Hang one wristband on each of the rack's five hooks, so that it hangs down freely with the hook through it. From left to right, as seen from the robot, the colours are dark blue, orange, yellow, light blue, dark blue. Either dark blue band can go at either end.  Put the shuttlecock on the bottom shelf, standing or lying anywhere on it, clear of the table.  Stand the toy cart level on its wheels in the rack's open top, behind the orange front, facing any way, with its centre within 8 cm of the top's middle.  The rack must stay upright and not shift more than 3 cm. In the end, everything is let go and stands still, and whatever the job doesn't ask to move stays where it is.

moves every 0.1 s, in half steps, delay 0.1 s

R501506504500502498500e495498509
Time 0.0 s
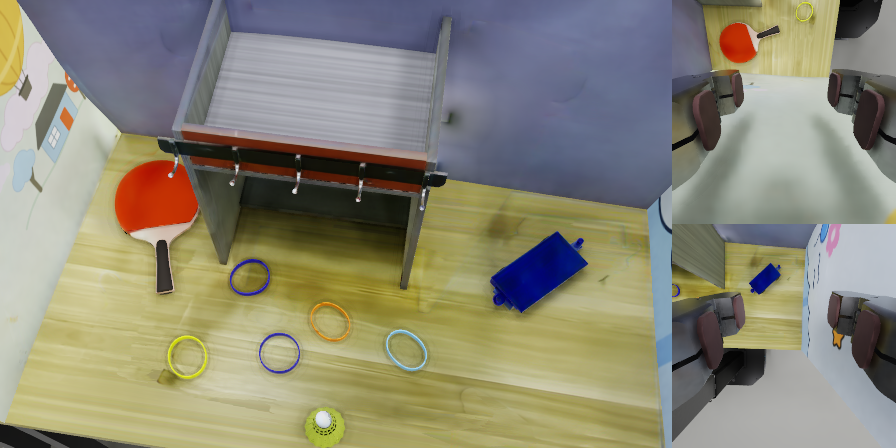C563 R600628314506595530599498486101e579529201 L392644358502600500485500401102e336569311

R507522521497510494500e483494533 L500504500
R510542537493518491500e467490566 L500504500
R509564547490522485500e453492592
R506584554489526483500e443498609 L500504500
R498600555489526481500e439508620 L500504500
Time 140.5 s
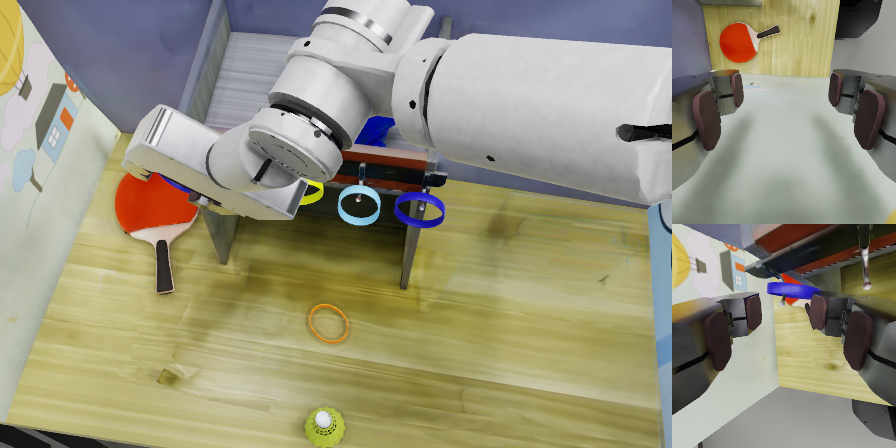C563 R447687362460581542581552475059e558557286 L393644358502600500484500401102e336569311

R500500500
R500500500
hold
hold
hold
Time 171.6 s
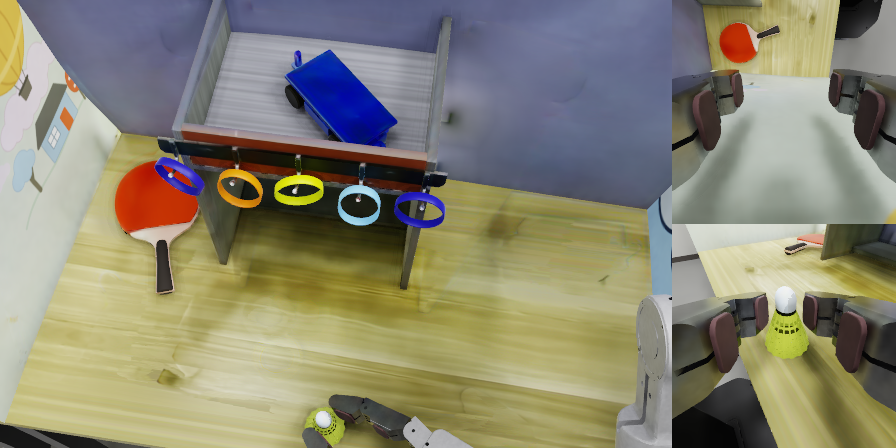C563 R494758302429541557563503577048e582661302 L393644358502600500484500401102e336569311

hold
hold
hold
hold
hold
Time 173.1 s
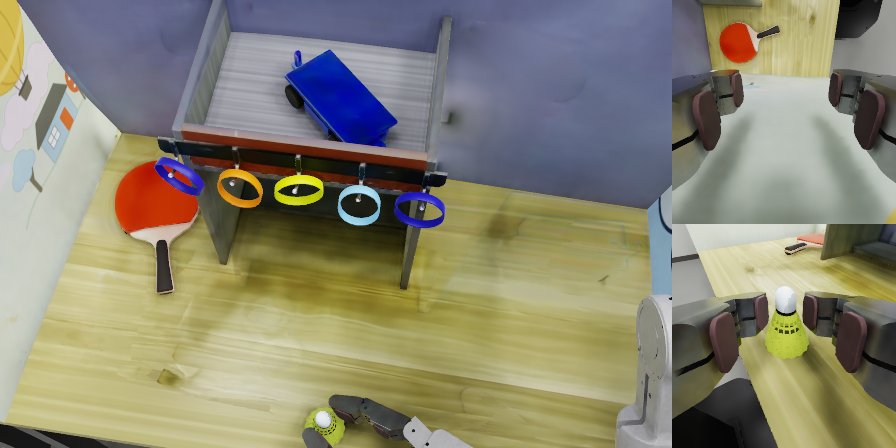C563 R494758302429541557563503577049e582661302 L393644358502600500484500401102e336569311

hold
hold
hold
hold
hold
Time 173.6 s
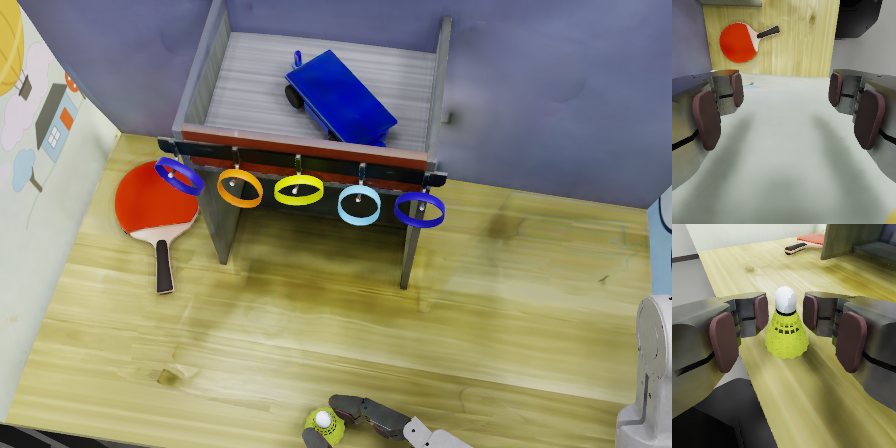C563 R494758302429541557563503577049e582661302 L393644358502600500484500401102e336569311

hold
hold
hold
hold
hold
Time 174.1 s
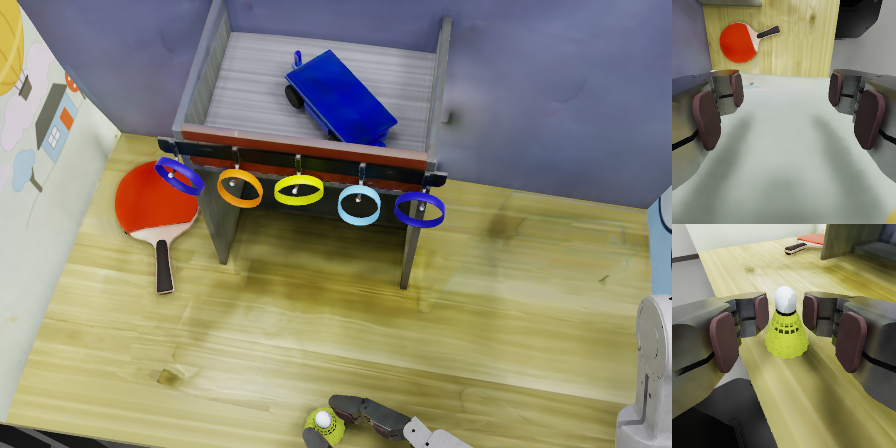C563 R494758302429541557563503577049e582661302 L393644358502600500484500401102e336569311

hold
hold
R500500500500502500495
R500500500500500500495
R500500498500500500506
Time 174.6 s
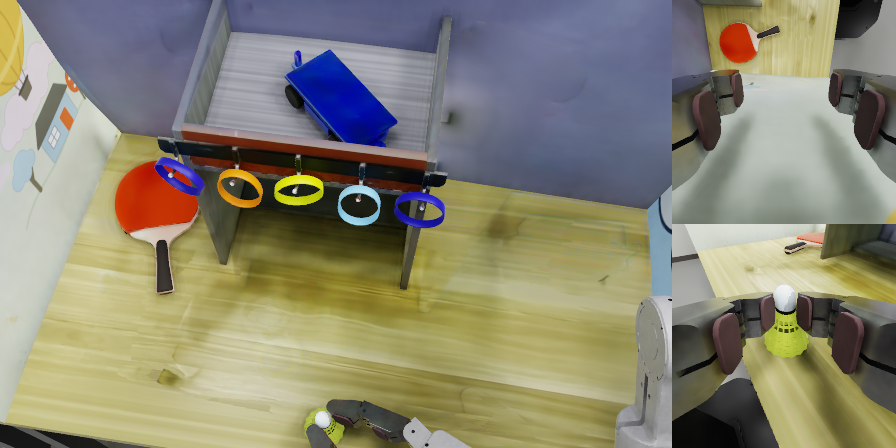C563 R494759302429541557564504577037e582661302 L393644358502600500484500401102e336569311

hold
hold
hold
hold
hold
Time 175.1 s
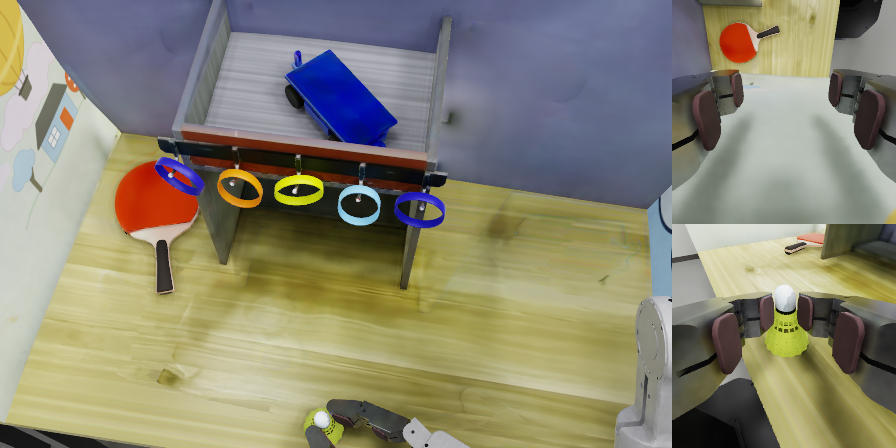C563 R494759302429541557564503577040e582661302 L393644358502600500484500401102e336569311

hold
hold
hold
hold
hold
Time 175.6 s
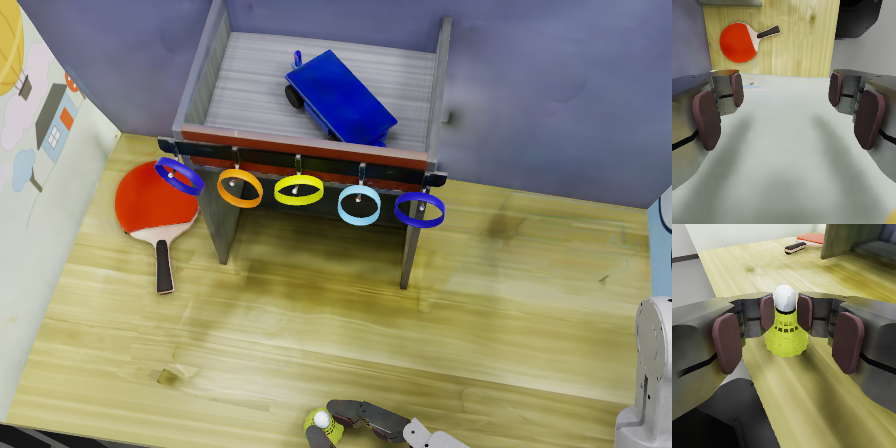C563 R494759302429541557564503577038e582661302 L393644358502600500484500401102e336569311

hold
hold
hold
hold
hold
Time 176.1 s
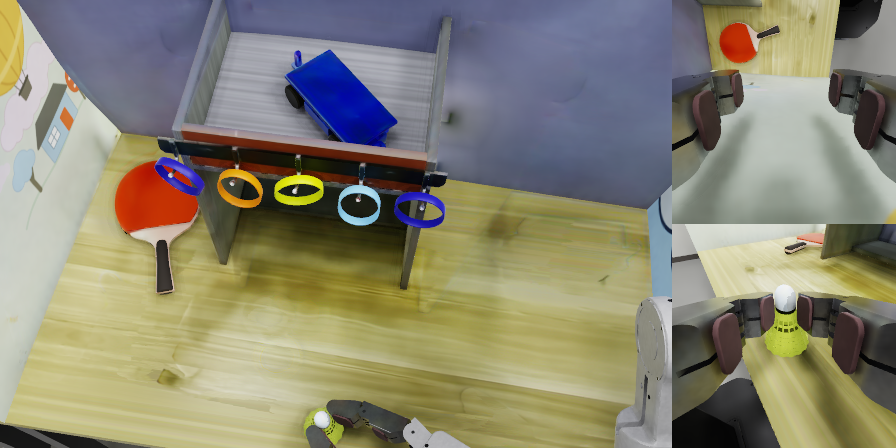C563 R494759302429541557564503577037e582661302 L393644358502600500484500401102e336569311

hold
hold
hold
hold
hold
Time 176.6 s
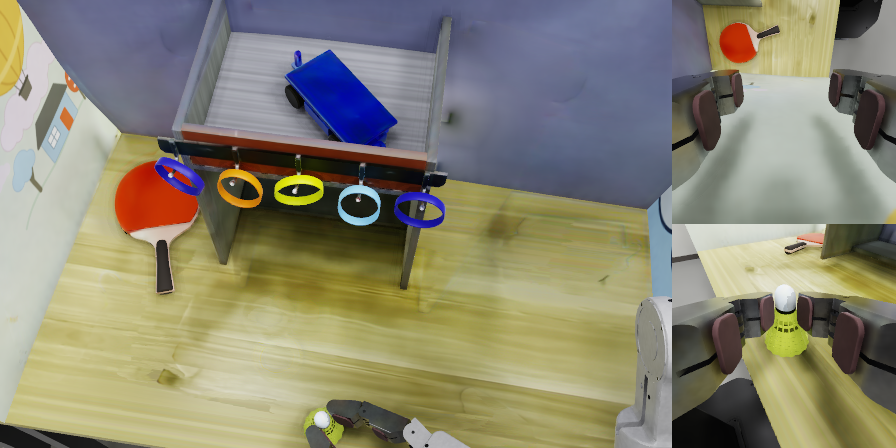C563 R494759302429541557564503577036e582661302 L393644358502600500484500401102e336569311

hold
hold
hold
hold
hold
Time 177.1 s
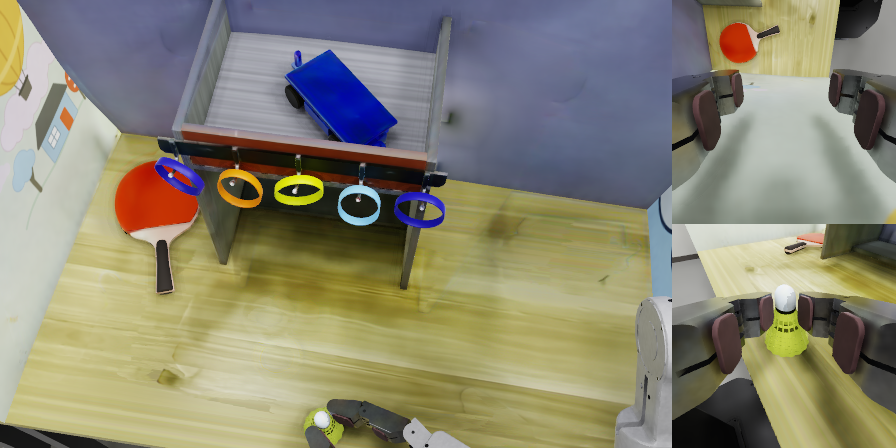C563 R494759302429541557564503577037e582661302 L393644358502600500484500401102e336569311

hold
hold
hold
hold
hold
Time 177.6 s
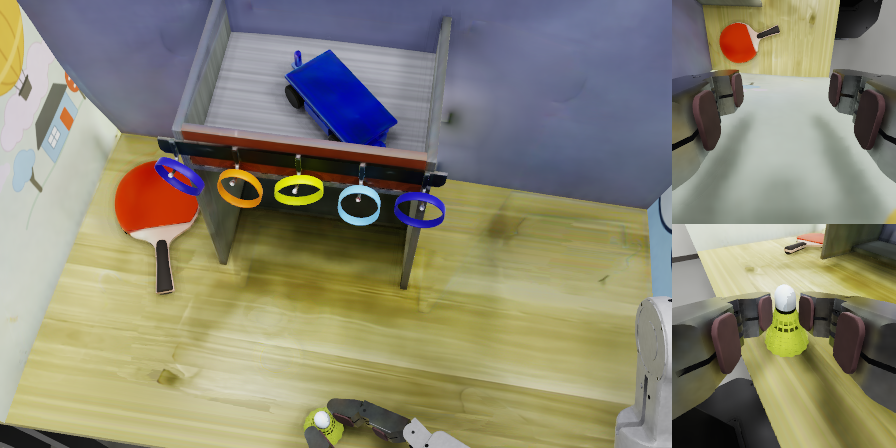C563 R494759302429541557564503577039e582661302 L393644358502600500484500401102e336569311

hold
hold
hold
hold
hold
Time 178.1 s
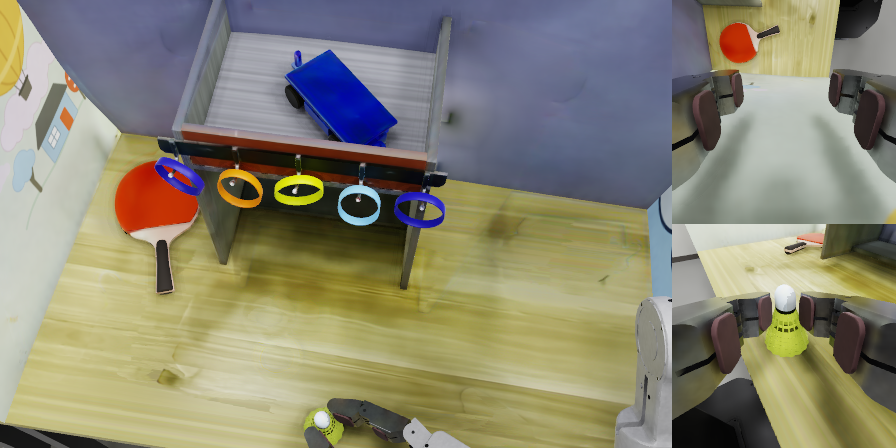C563 R494759302429541557564503577040e582661302 L393644358502600500484500401102e336569311

hold
hold
hold
hold
R500500500500500500494
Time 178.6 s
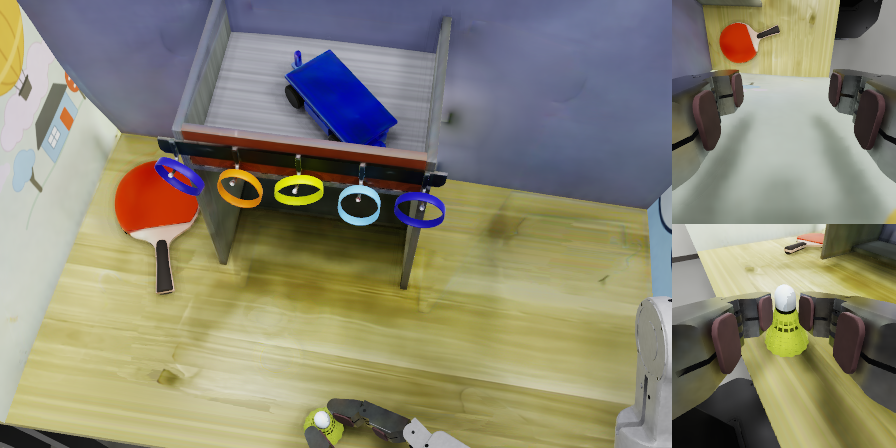C563 R494759302429541557564503577041e582661302 L393644358502600500484500401102e336569311

R500500500500500500492
hold
hold
hold
hold
hold
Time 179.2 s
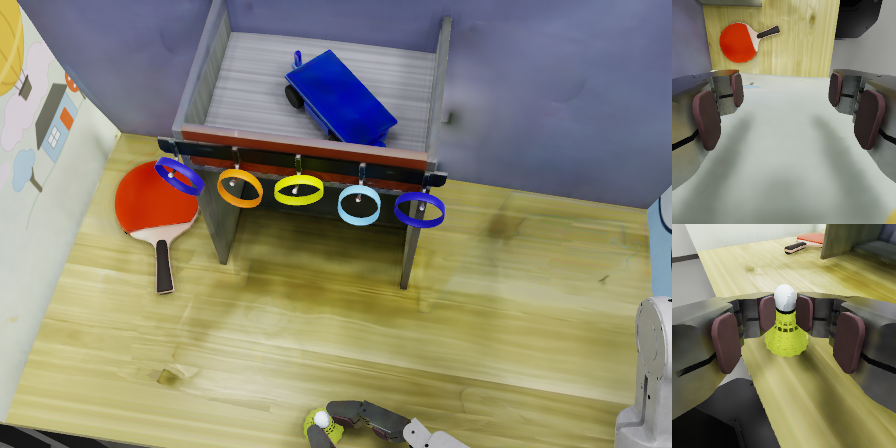C563 R494759302429541557564503577029e582661302 L393644358502600500484500401102e336569311

hold
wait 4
R500498502
R500496502
R500486500
R500476500
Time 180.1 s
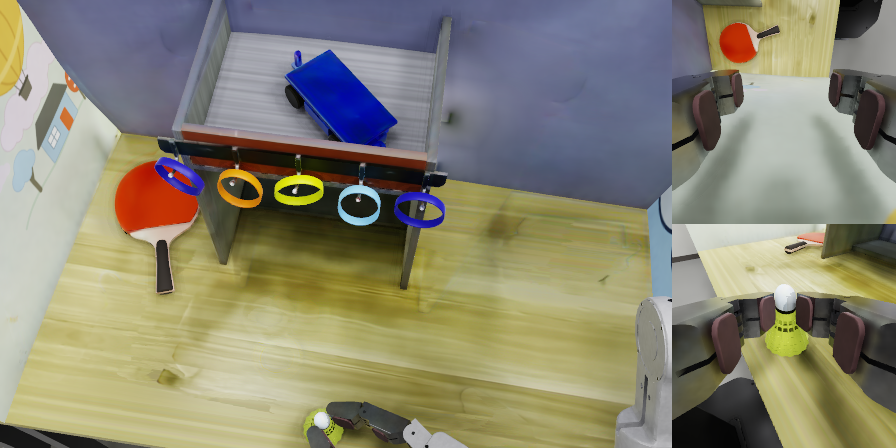C563 R494758301429542557564504577030e582661302 L393644358502600500484500401102e336569311

R500472500
R500472500
R500484500
R500494502
hold
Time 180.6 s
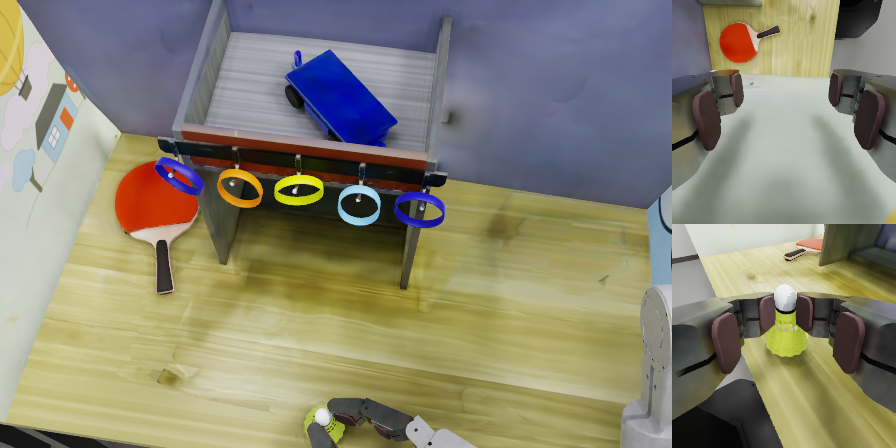C563 R495753302429542557564504577030e582658304 L393644358502600500484500401102e336569311

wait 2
R492502515502502500500e496496503
R476508556508506497500e486496502
R454510610516514496500e472496502
R439502663522526497500e460500500
R437488703520536499500e451498497
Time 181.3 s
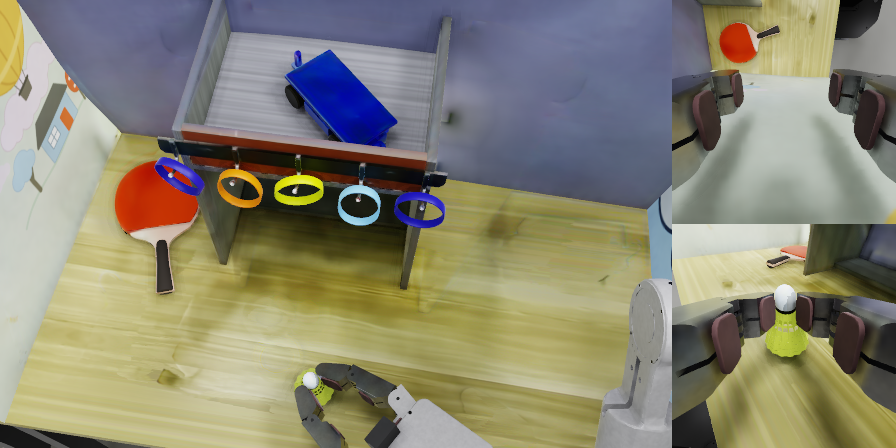C563 R489754320436538567570495571030e578656304 L393644358502600500484500401102e336569311

R448476724516544500500e447494500
R470466733509552503500e445494496
R498466719501558508500e447492496
R518470691494558511500e448494494
R532484649486554514500e457492494
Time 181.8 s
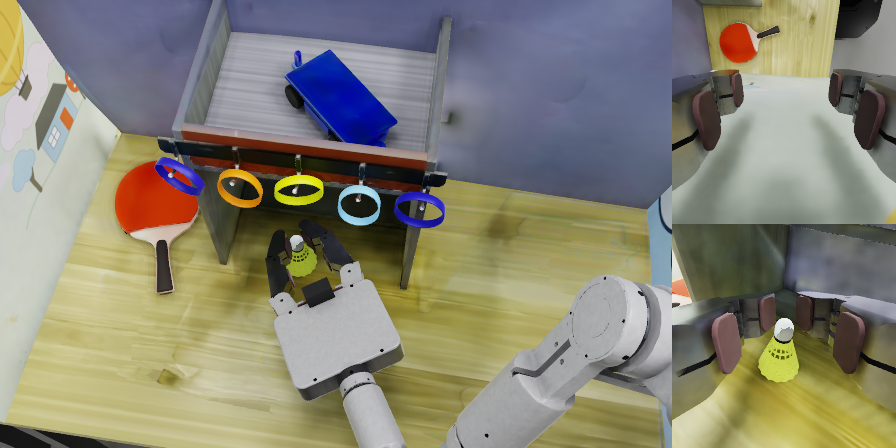C563 R483748384478532592596493526030e564655303 L393644358502600500484500401102e336569311

R539496610482546517500e465494495
R533504570484534515500e475494496
R519506536491520507500e481498497
R506502511498508502500e490502498
hold
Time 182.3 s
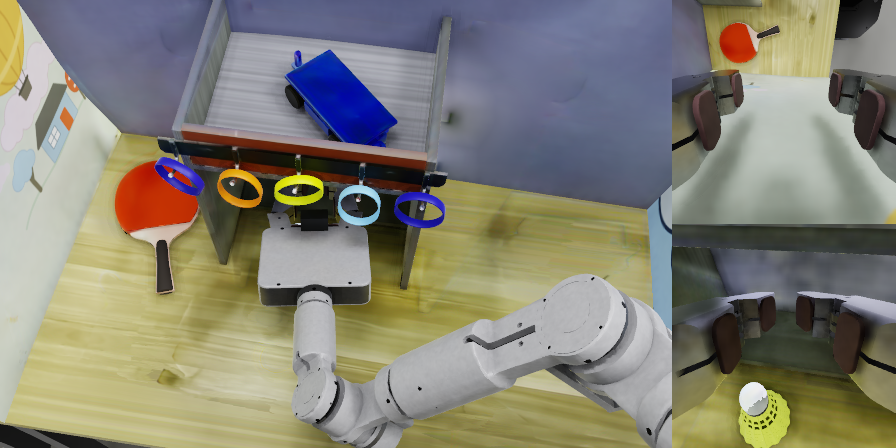C563 R490748400499541591600503499030e557654302 L393644358502600500484500401102e336569311

hold
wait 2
R501506508
R501512518
R499512520
R501512520e511526492
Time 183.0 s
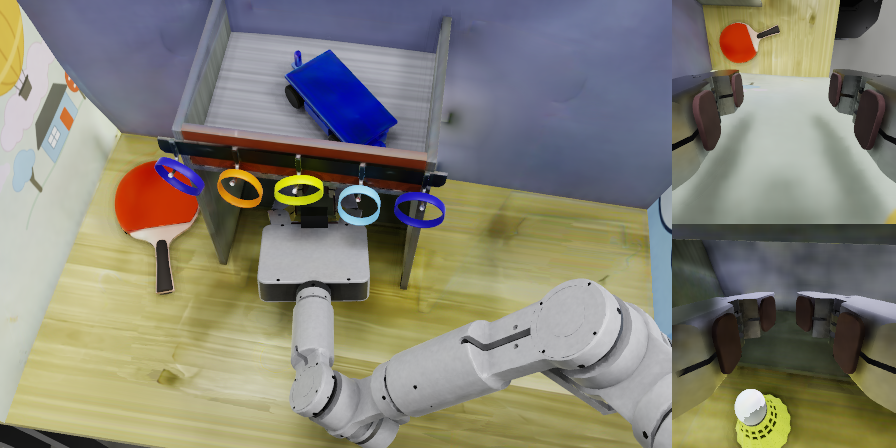C563 R490750403500541591600504499030e557655301 L393644358502600500484500401102e336569311

R500512512e515530492
R502514502
R502510500
R500504500
R500502500500500500514
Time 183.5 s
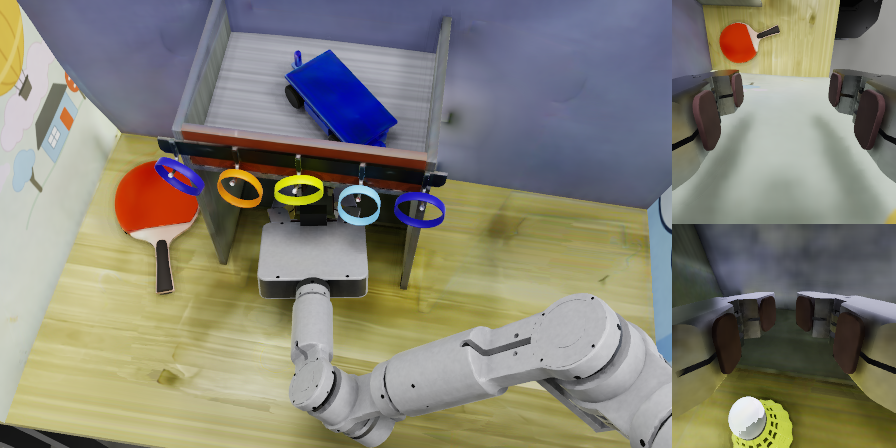C563 R490753405499541591600503499030e558660300 L393644358502600500484500401102e336569311

R500502500500500500514e513520494
R500500498500500500521e517522493
R501502494498500502522
R501494490498500500540
R500486486500500500540
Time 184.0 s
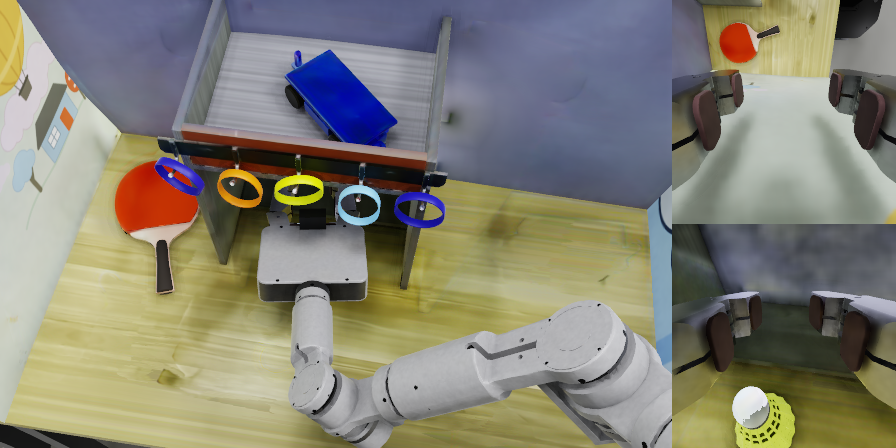C563 R489754403499542591600504500074e560662299 L393644358502600500484500401102e336569311

R500484484500500500517e516514498
R500482484e518516497
R502484486
R500484486
R500482486
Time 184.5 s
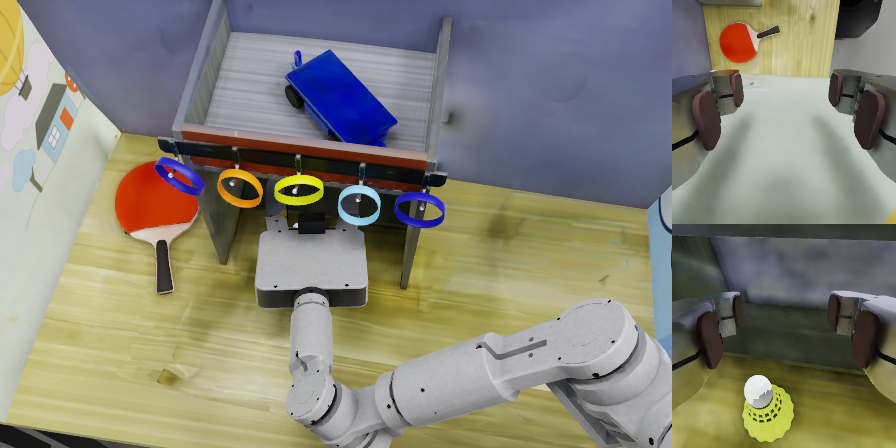C563 R489750399499542591600504500101e562662300 L393644358502600500484500401102e336569311

R500482486
R501488494e513516494
R500494500e511518492
hold
hold
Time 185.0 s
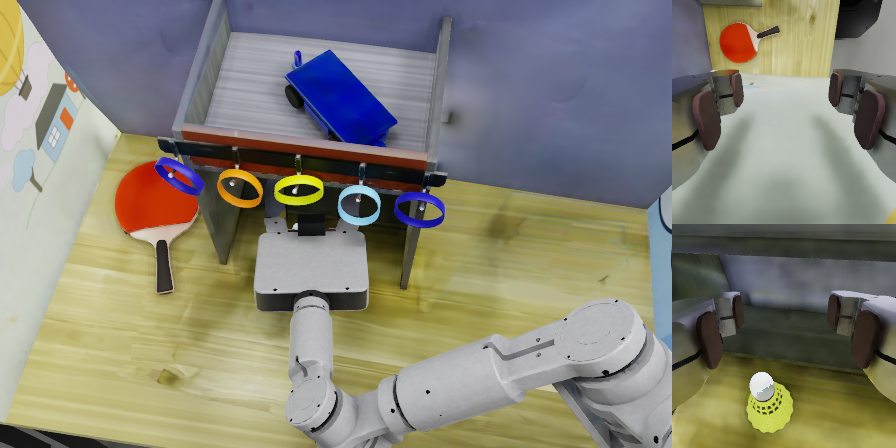C563 R489746397499542591600504500101e564663300 L393644358502600500484500401102e336569311

R500496502
hold
hold
hold
hold
hold
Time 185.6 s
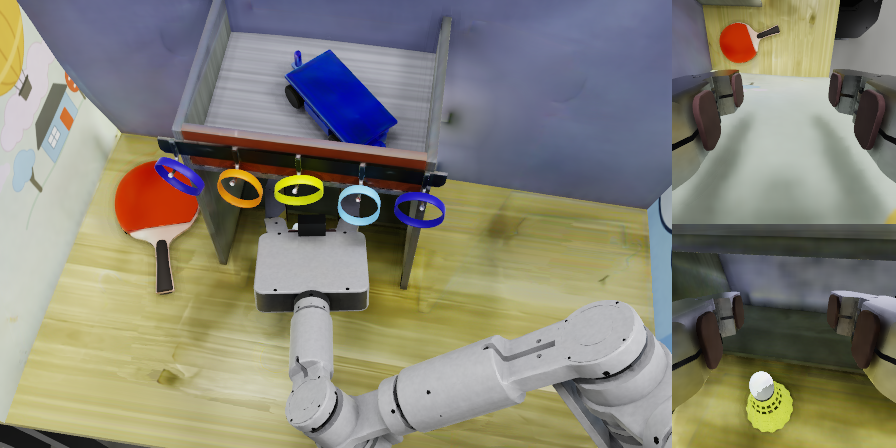C563 R489746397499542591600504500101e565665299 L393644358502600500484500401102e336569311

R493510469502494500500e509516493
R478526396502484498500e529544479
R472534340500478500500e542562468
R482528363496482503500e536550470
R495516440496492501500e518520487
R500504488
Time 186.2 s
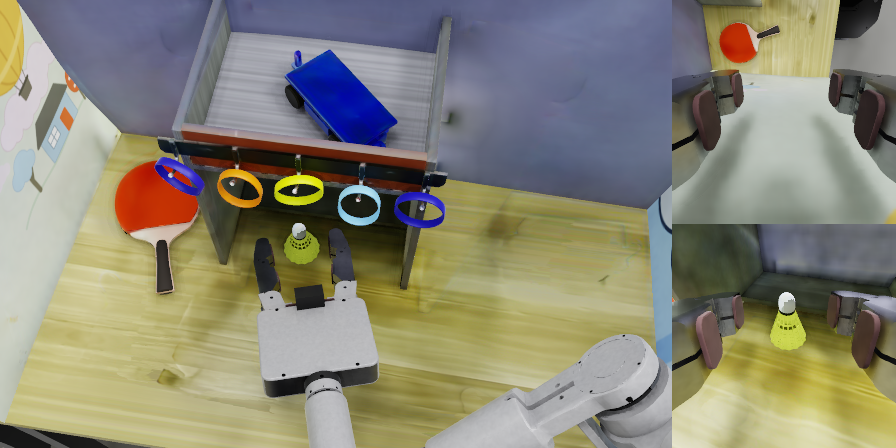C563 R484752370486542590599504513101e572674294 L393644358502600500484500401102e336569311

hold
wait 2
R499504508500500500460
R499508518500500500460
R499508520500500500496
R500508516
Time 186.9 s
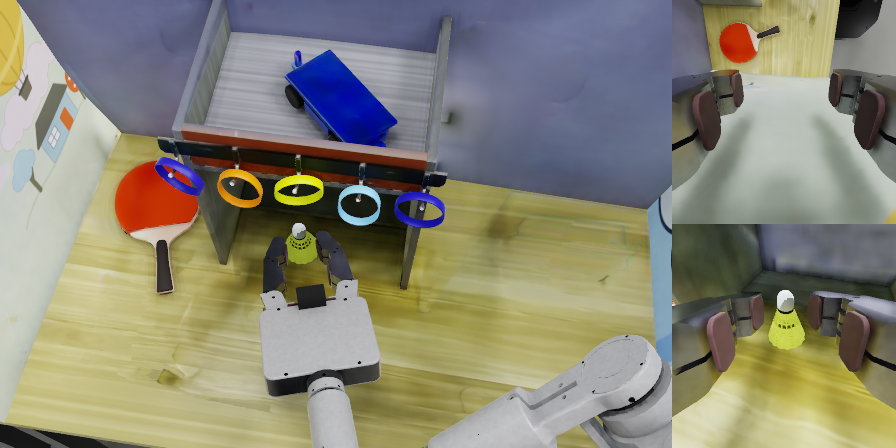C563 R485753372486542590599504514054e573674294 L393644358502600500484500401102e336569311

R499506510e505514491
R499504510e504514489
R502510512
R502506512
R501502506
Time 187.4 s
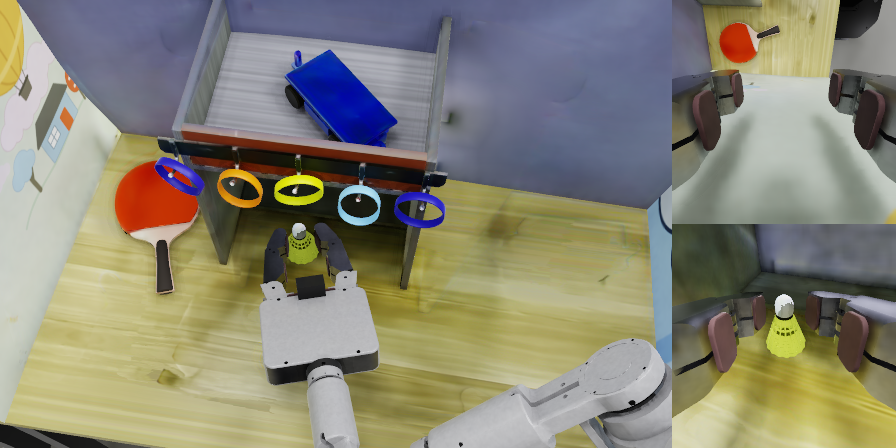C563 R485754376486542590599504514056e573675294 L393644358502600500484500401102e336569311

R499502506
R499504508
R497504509e501512490
R497504509e502514490
R501506504
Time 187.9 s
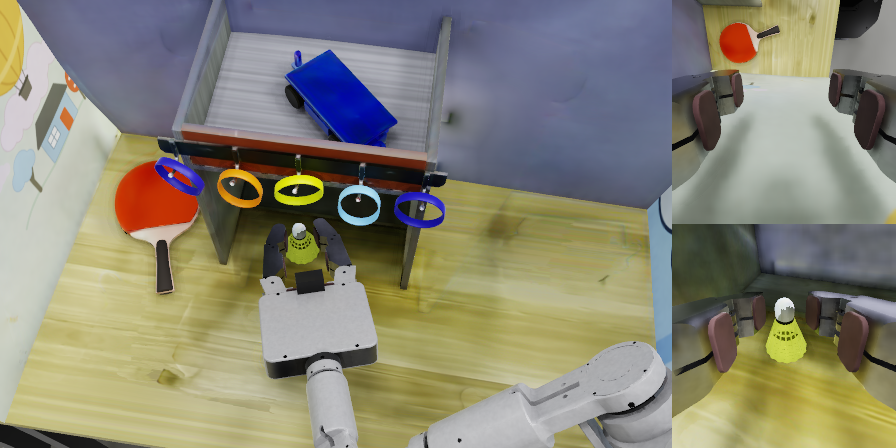C563 R484755378486541590599504514057e574676293 L393644358502600500484500401102e336569311

R501504504
R501504506
R499502506
R499502504
R499502504e501512492
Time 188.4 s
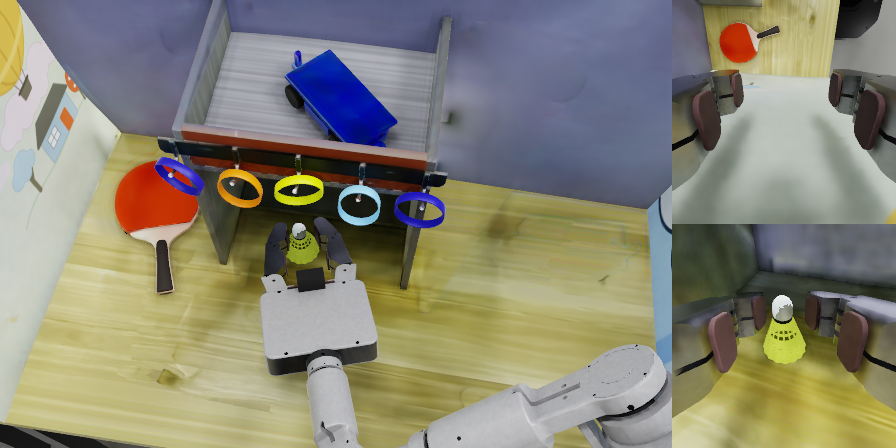C563 R485756379486542590599503513057e574677292 L393644358502600500484500401102e336569311

R499502504e502512490
R500506502
hold
R500502502
R500504502
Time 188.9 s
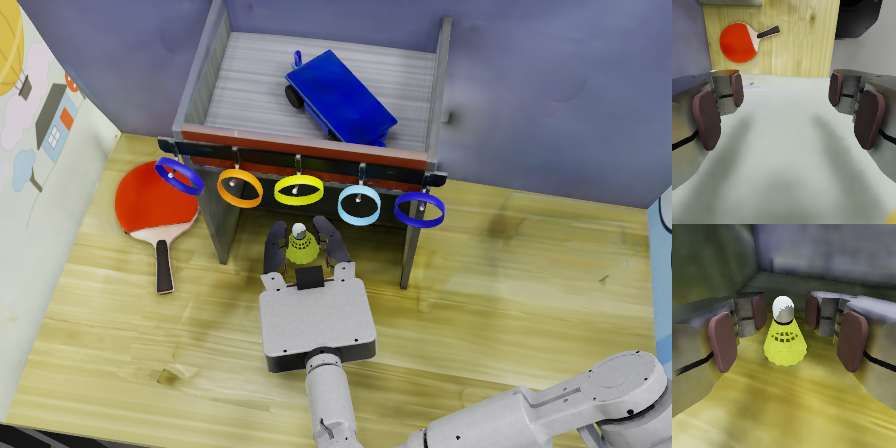C563 R484756380486541590599504513055e574678291 L393644358502600500484500401102e336569311

R500504500
R500504498
R500504498e501512490
R500504500500500500492e502514488
R502506500500502500492
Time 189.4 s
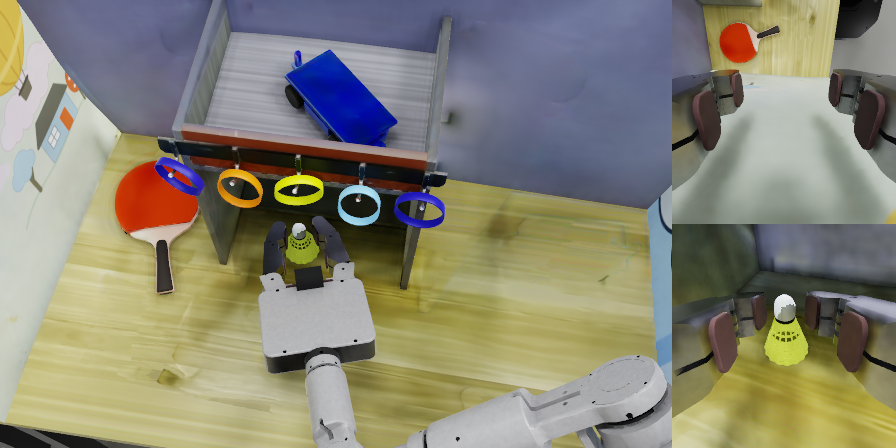C563 R484757380486541590599504514041e574679290 L393644358502600500484500401102e336569311

R500504500500500500496
hold
R500500500500500500496
R500500500500500500495
R500500500500500500505
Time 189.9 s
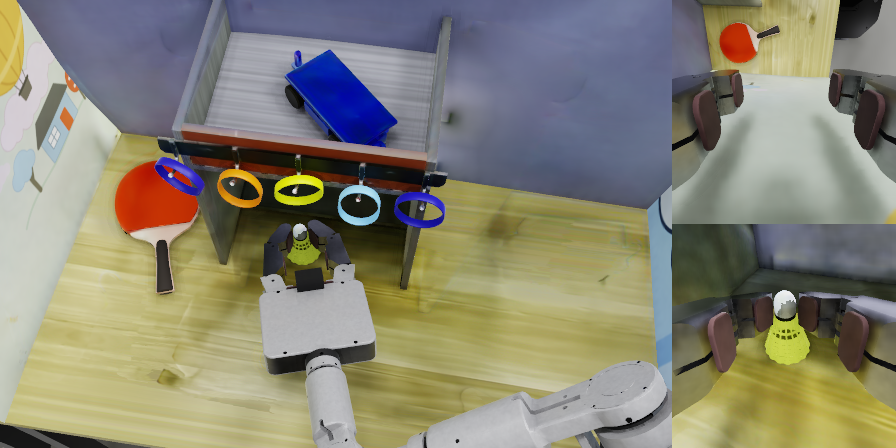C563 R484758380486541590599504513031e574680290 L393644358502600500484500401102e336569311

hold
hold
hold
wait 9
R500498500500500500518
R500500500500500500518
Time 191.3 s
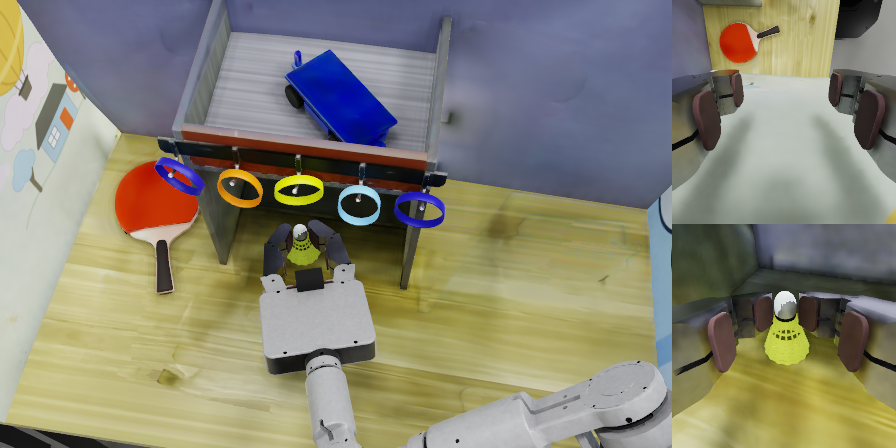C563 R484758380486541590599504513036e574680290 L393644358502600500484500401102e336569311

R500498500500500500506
R500494500500500500505
R500490500
R500486500
R500492500500500500505
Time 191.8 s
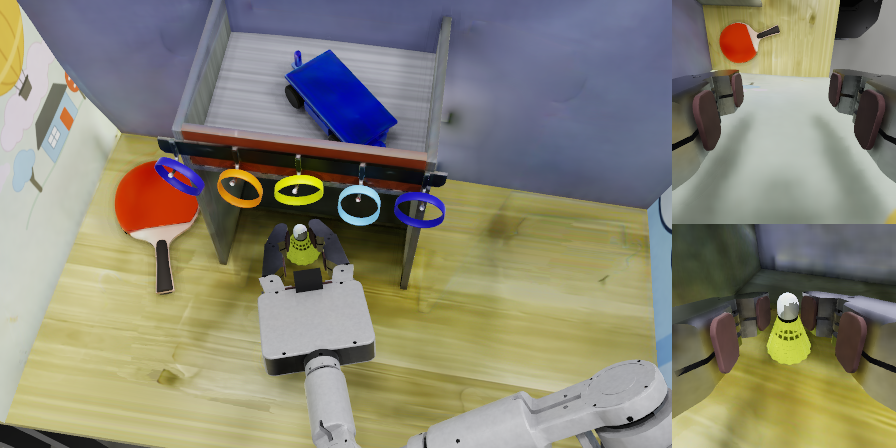C563 R483757379486542590599504514045e575680290 L393644358502600500484500401102e336569311

Re503508493
Re503508493
hold
hold
hold
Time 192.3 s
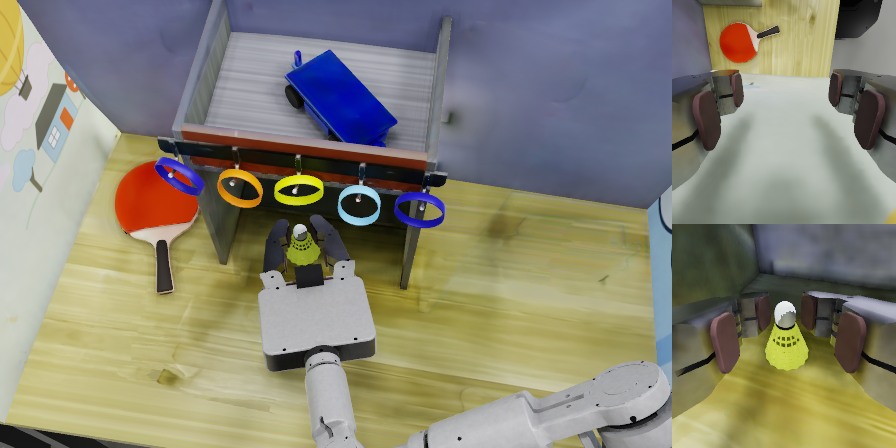C563 R484755380486541590599504513044e575680290 L393644358502600500484500401102e336569311

hold
hold
hold
hold
hold
